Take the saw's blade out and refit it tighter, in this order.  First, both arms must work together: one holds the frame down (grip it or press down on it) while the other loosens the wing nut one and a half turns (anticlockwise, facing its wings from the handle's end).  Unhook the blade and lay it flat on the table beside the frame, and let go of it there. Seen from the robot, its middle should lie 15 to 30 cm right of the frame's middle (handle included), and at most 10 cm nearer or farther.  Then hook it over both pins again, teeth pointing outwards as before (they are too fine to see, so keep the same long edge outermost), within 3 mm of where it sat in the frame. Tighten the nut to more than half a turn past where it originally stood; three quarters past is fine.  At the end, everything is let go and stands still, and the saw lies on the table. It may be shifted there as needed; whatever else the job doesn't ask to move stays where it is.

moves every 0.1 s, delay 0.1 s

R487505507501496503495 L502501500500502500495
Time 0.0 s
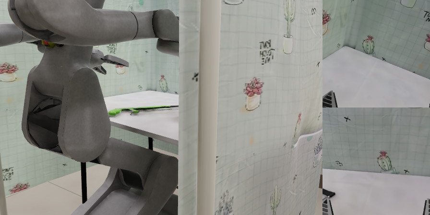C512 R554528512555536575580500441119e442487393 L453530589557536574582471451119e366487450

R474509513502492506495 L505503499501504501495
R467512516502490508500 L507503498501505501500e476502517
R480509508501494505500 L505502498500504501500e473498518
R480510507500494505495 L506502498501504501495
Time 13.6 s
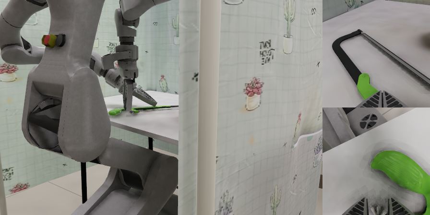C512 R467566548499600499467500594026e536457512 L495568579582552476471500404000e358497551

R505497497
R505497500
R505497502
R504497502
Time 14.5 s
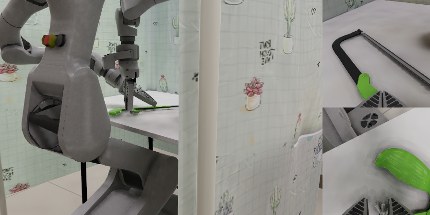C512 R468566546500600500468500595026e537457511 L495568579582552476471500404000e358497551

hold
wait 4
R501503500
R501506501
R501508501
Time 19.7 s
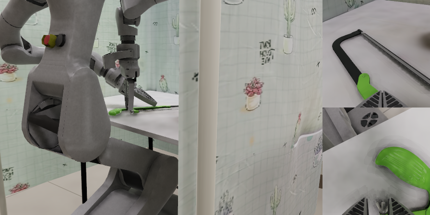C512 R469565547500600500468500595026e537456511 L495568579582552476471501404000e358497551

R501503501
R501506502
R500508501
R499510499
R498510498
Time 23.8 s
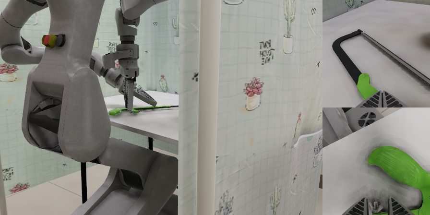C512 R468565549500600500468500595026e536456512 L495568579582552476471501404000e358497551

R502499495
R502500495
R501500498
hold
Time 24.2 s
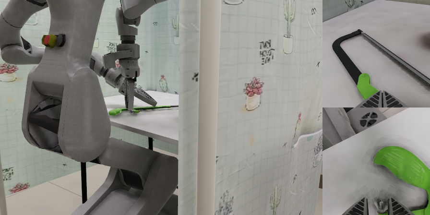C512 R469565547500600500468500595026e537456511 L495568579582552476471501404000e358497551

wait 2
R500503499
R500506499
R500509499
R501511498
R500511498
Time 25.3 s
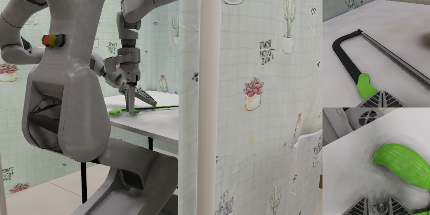C512 R469569548500600500469500595026e537458511 L495568579582552476471501404000e358497551

R495502505
R495499505
R494497503
R493495502
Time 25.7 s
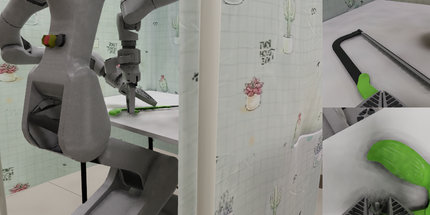C512 R470569550501600500470500595026e536459511 L495568579582552476471501404000e358497551

R494494502
R495494502
R495495502
R494496502
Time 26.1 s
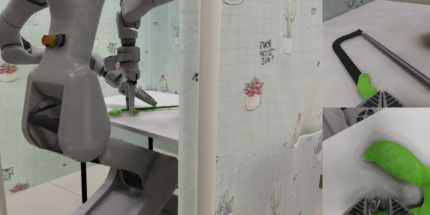C512 R470567551501600500470500595026e535458512 L495568579582552476471501404000e358497551

R494497502
R494499503
R494500503
R493500503
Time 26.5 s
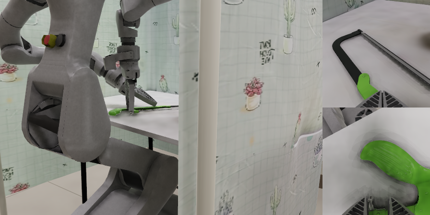C512 R469567552501600500470500595026e535457512 L495568579582552476471501404000e358497551

R493500502
R493500502
R494500502
R494500501
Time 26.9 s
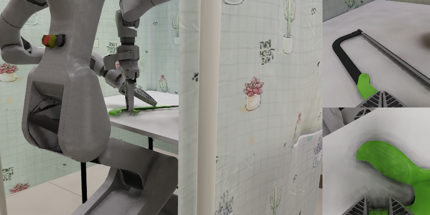C512 R469567553501600500470500595026e534457513 L495568579582552476471501404000e358497551

R495500500
R495500499
R495500499
R495500499
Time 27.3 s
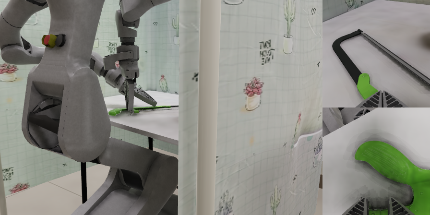C512 R468567554501600500470500595026e533457513 L495568579582552476471501404000e358497551

R496500499
R497500500
R499500500
hold
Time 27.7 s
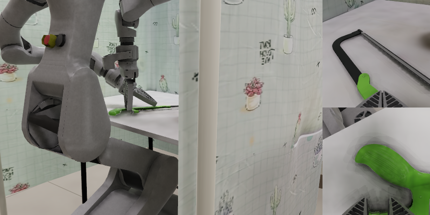C512 R467566554500600500468500595026e533457513 L495568579582552476471501404000e358497551

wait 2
R500493499
R501486498
R516489502
R531495505
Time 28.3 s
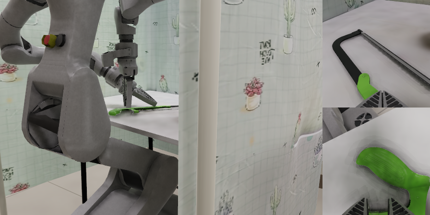C512 R467563554500600500467500594026e535455512 L495568579582552476471501404000e358497551

R539499506
R541500507
R530501505
R530501506
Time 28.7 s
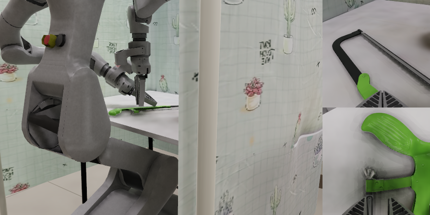C512 R480563556500600500468500595026e542452508 L495568579582552476471501404000e358497551

R535501507
R530500506
R528500505
R529501505e511490490
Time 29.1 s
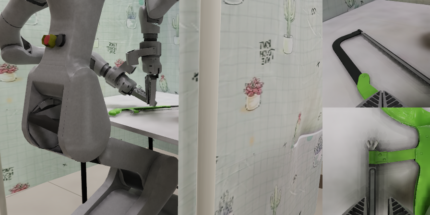C512 R490563558500600500467500595026e548451503 L495568579582552476471501404000e358497551

R529501505e510489490
R518499504
R513502502
R513505501
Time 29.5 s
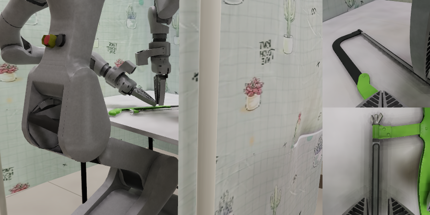C512 R499563560500600500467500595026e551448501 L495568579582552476471501404000e358497551

R510504501
R506506501
R505508500
R504510499
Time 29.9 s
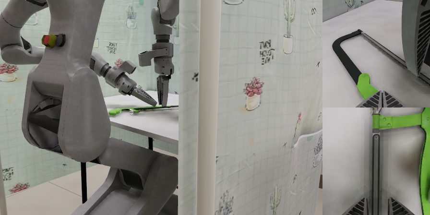C512 R502564561500600500468500595026e552449500 L495568579582552476471501404000e358497551

R502508498
R501508498e499499501
R501508498e499499501
R501507498
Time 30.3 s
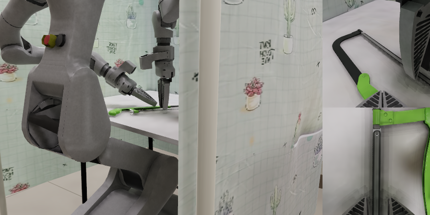C512 R502567561500600500468500595026e552450500 L495568579582552476471501404000e358497551

R501506499
R501505498
R500504497
R500503497
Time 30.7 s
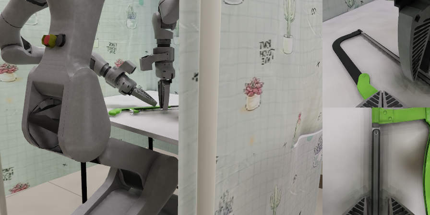C512 R503568561500600501468499595026e551450500 L495568579582552476471501404000e358497551

R500503498
R500502498
R500502499
hold
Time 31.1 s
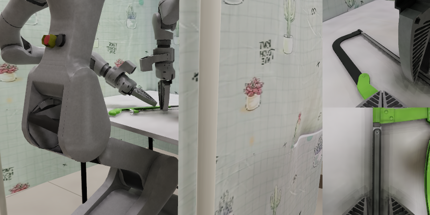C512 R503569561500600500468500595026e551450500 L495568579582552476471501404000e358497551

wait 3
R500501498500501501500
R500502497
R501502498
hold
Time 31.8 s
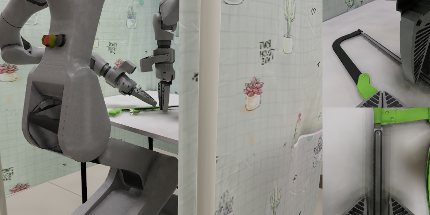C512 R503570560500600500468500595026e552450500 L495568579582552476471501404000e358497551

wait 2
R501499500
hold
R501499500500500499495
R500499500500500499495
R501499500500500500490
R501499500500501500490
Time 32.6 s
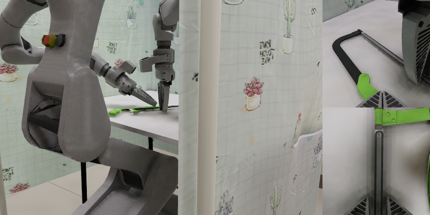C512 R502570560500600500468500595020e552450500 L495568579582552476471501404000e358497551

R501499500500501500492
R500500500500500500495
R501500501500500500495
R501500501500500500495
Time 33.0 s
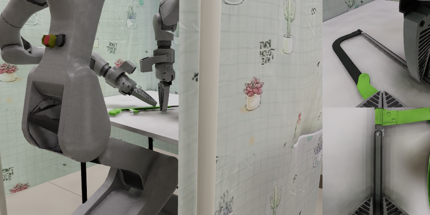C512 R502570560499600500469500595010e552450500 L495568579582552476471501404000e358497551

R500500500500500500505
hold
R500499500
hold
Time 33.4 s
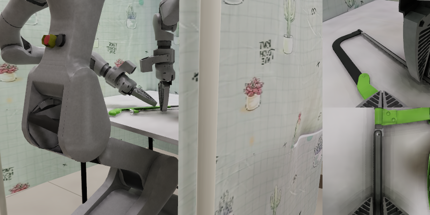C512 R502570560499600500469500595010e552450500 L495568579582552476471501404000e358497551

R500498500
R500497500
R500496500
R500496500
R500494500
R500493500
R500492500
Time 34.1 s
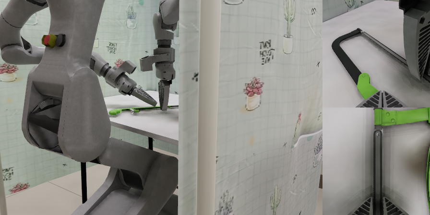C512 R503569560499600500468500595010e552450499 L495568579582552476471501404000e358497551

R499492500
R500492500
R499491502
R499493502
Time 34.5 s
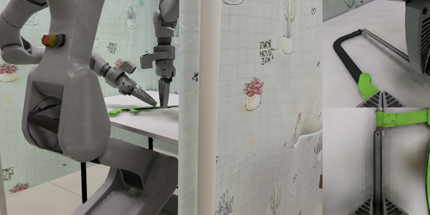C512 R503567559500600500468500595010e552448499 L495568579582552476471501404000e358497551

R499496502
R500498501
R499498501
R499498501
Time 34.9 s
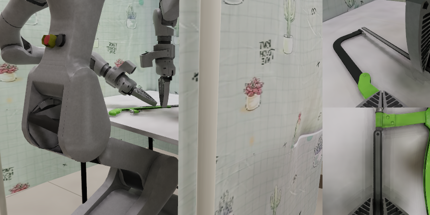C512 R503565559499600500468500595010e552448499 L495568579582552476471501404000e358497551

hold
hold
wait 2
R509499493
R518497486
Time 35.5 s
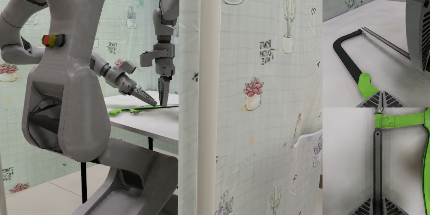C512 R502564559499600500468500595010e553447498 L495568579582552476471501404000e358497551

R528498480
R530499478
R517500485
R516500486
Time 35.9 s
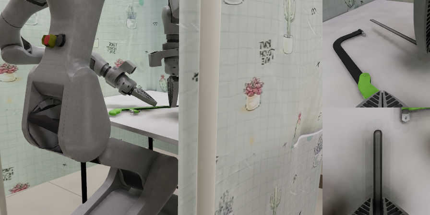C512 R512564551500600500470500595010e559444490 L495568579582552476471501404000e358497551

R523501480
R517501485
R515500487
R519502483500499500500
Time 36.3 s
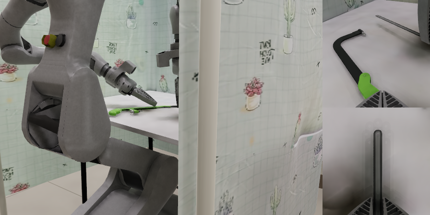C512 R520564545500600500470500595010e564442483 L495568579582552476471501404000e358497551

R514501487
R508504493e506506488
R507509493e505509489
R502515491
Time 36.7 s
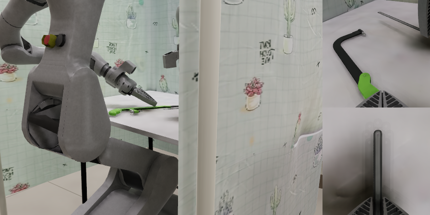C512 R526564542501600501470500596010e566442477 L495568579582552476471501404000e358497551

R498518494
R497515496
R497510496
R497508497
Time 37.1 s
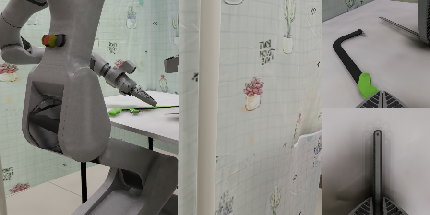C512 R526569541500600500471500596010e567445476 L495568579582552476471501404000e358497551

R498508497
R498506497
R498505496
R498504497500499500521
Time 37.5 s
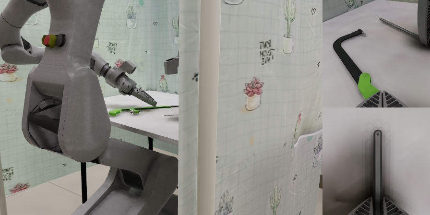C512 R526570541500600500471500596010e567446477 L495568579582552476471501404000e358497551

R498504497500499501521
R499503497499499500514
R499503497
R498503497
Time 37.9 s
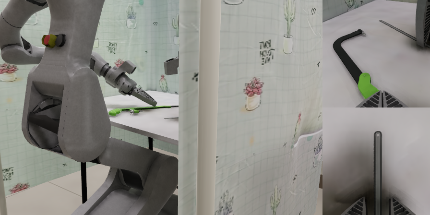C512 R526570541500600500470500595029e567446477 L495568579582552476471501404000e358497551

R499502498
hold
R499498500
R500495500
R500491500
